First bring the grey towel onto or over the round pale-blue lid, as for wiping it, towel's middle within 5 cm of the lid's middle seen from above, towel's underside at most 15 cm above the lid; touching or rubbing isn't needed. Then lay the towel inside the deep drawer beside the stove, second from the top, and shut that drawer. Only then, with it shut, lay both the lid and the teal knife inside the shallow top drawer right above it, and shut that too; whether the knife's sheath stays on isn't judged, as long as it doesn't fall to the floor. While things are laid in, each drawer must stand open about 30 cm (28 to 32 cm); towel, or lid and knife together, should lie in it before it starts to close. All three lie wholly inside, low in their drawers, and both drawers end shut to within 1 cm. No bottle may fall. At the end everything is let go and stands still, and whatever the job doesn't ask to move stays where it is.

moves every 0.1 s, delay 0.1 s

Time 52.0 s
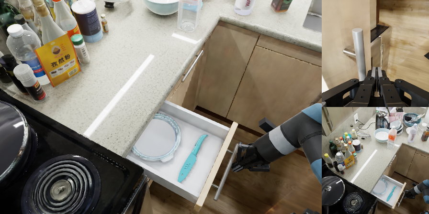C555 R557687325445583488578545457001

R450502529504500507499
R443501533504500507499
R435502537505500508499
R433502538505500509499
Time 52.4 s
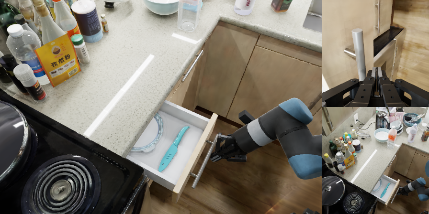C555 R537687336438578492574554459001

R432502538506500511499
R433502538506500511499
R438502535506500510499
R443502532505500509499
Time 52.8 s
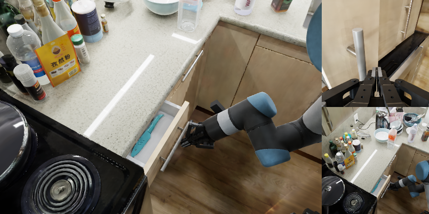C555 R513688350428570498566566464001

R455501524504500507499
R463501520503500506499
R476501513502500504499
R482501509
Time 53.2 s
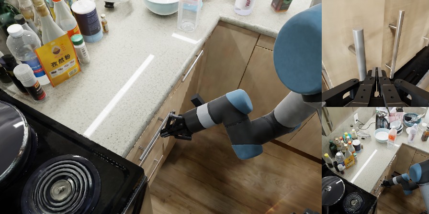C555 R499689357423564500560573466001

R489501504
R491501503
R495501501
R497501500
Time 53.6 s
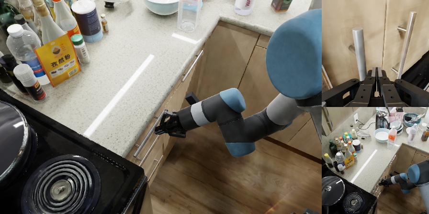C555 R496689359423563501559573467001

hold
hold
R514498491500500500514
R528496483
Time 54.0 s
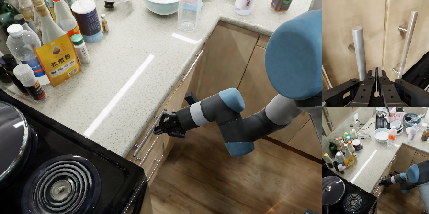C555 R497689358423563500560573467002

R545483474500500500540
R550471473501500500536
R549465474501500500540
R544467478501500501540
